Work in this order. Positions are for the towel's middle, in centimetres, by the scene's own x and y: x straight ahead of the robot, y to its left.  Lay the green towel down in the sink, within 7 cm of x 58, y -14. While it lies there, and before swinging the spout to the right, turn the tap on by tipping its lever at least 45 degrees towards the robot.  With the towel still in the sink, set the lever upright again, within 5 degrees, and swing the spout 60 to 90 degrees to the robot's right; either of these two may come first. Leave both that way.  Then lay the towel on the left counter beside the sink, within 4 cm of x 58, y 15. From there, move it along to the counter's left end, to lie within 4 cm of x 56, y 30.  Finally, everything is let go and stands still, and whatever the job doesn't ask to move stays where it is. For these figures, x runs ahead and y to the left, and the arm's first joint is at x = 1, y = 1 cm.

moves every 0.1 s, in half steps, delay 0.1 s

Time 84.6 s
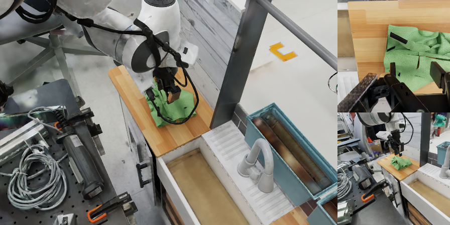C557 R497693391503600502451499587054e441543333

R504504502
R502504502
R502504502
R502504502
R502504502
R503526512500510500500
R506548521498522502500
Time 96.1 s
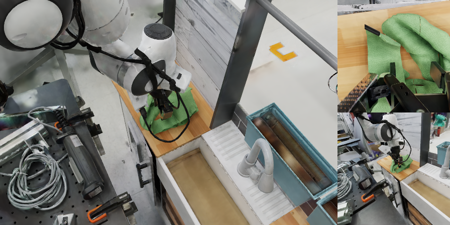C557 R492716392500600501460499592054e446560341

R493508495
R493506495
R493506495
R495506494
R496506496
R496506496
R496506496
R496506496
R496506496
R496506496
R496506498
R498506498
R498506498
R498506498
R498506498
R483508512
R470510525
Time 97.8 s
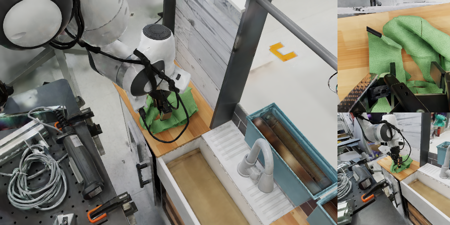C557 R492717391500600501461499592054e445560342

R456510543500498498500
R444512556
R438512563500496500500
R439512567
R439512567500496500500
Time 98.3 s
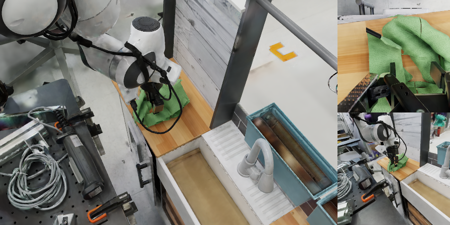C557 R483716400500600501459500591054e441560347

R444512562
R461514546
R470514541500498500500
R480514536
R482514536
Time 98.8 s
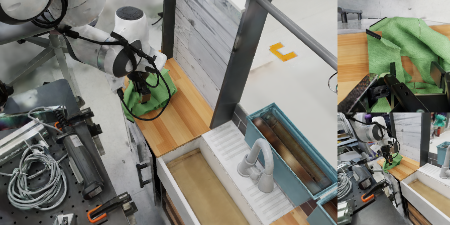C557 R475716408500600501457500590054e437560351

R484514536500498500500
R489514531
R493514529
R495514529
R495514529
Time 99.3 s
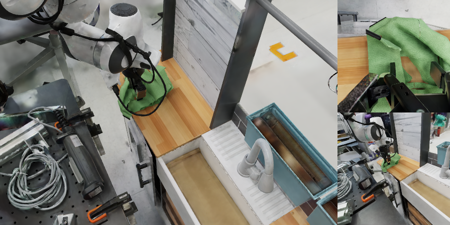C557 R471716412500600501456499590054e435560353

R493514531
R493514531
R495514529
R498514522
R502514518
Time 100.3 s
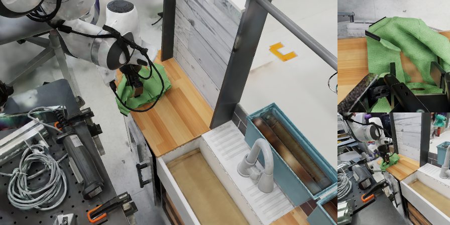C557 R469717414500600500455500590054e434560355

R505512514
R505512514
R505512514
R505512514
R505512512
R505512512
R505512512
R505512512
R505488510
R503462508
R505428508
R507396505
R515362508500500500517
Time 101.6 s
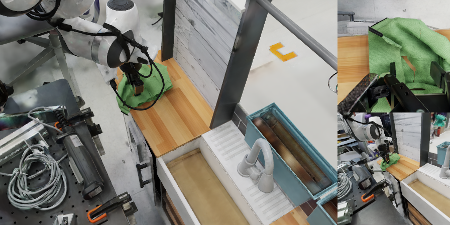C557 R469713416501600500455500589054e433557353

R521340508500500502517
R529328509500502502532
R533326509502502504523
R522370502502500504515
R508418495503498506506
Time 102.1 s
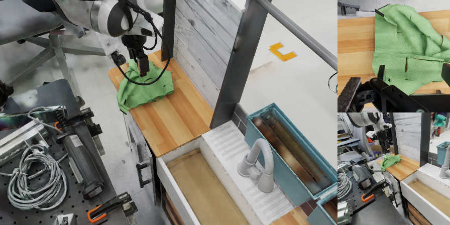C557 R475690419503600500457501590085e430545349

R497458490503496506500
R491482491503496506500
R493486495503496506500
R498482498502496504500
R502480500
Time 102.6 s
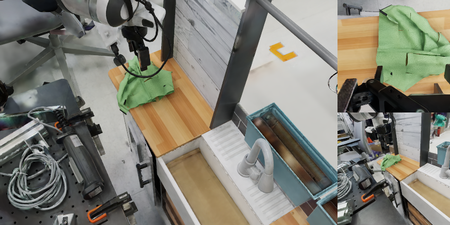C557 R475685419501600500456501590088e429540346

R502482500
R500486498
R498492498
R498498498
hold
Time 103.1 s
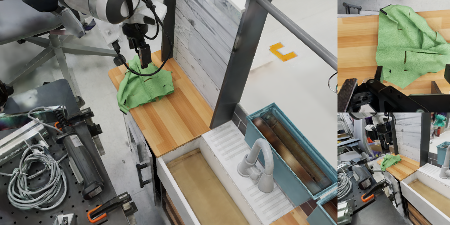C557 R475682419501600500455500589088e429539344

hold
hold
hold
hold
hold
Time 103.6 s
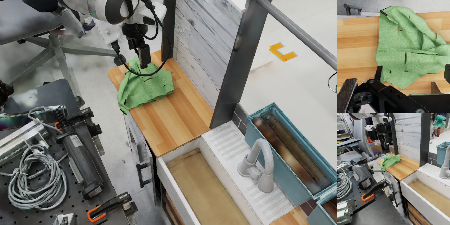C557 R475682418500600500455500589088e429539344

hold
hold
hold
hold
hold
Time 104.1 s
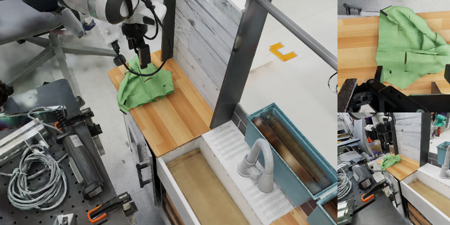C557 R475682418500600500455500589088e429539344

hold
hold
hold
hold
hold
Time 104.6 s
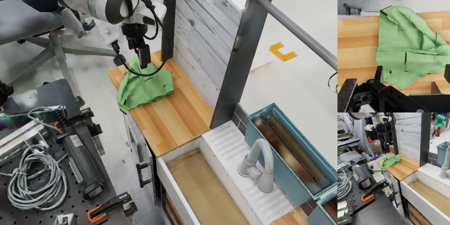C557 R475682418500600500455500589088e429539344

done
